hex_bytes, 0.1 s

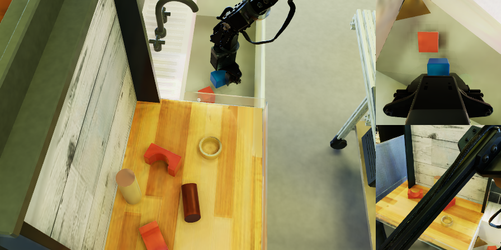R 84 637 489, 1 100 0, -45 0 89, 29. Camera 683, 0 87 49, 100 0 0

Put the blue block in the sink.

7FC805833800800800A61
